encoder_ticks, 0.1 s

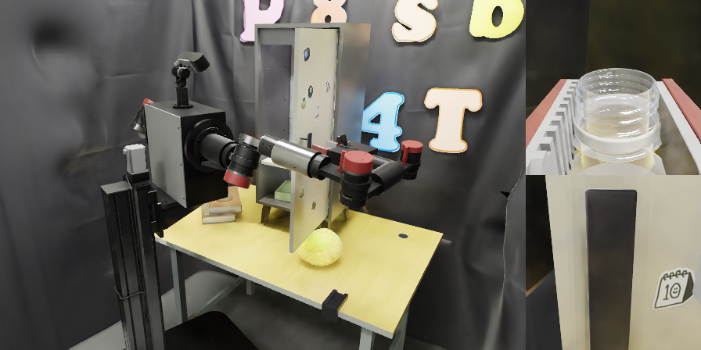R joints -26 13 30 -88 -2 -89 94, 325 -342 556, -15 99 7, 99 15 0, 69. L joints 35 54 23 -135 44 108 -107, 415 282 376, 100 1 -10, 2 -99 14, 27. Camera -550 -1216 902, 55 76 -34, 81 -59 0
1748,2200,2394,1052,2023,1032,3123,69,2449,2664,2315,516,2544,3278,827,27

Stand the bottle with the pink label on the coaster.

1748,2200,2394,1052,2023,1032,3123,70,2488,2549,2411,613,2623,3299,700,23
